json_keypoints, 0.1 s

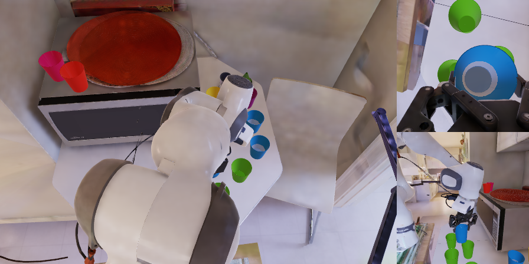R 358 -165 200, -15 23 -96, 97 21 -10, 76. Camera -96 -73 1093, 54 -7 -84, -13 -99 0
{"arm": {"points": [375.6, -192.7, 314.9, 310.9, -175.0, 204.4, 404.7, -154.9, 194.7]}}

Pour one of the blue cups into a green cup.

{"arm": {"points": [463.0, -268.6, 303.1, 416.1, -230.0, 195.8, 471.0, -215.4, 192.1]}}
